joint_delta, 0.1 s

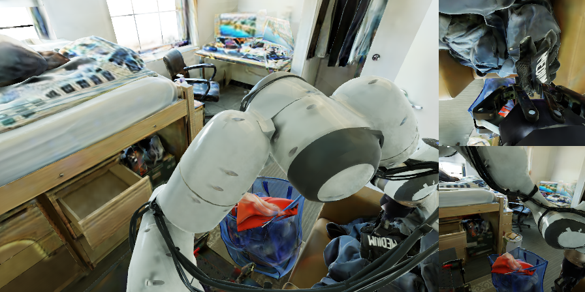R joints -52 29 14 -106 -10 134 -119, 502 -402 882, 0 0 -100, -100 9 0, 35. Camera -141 -230 1526, 66 47 -59, 58 -81 0

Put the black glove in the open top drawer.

R506488502483502500517465
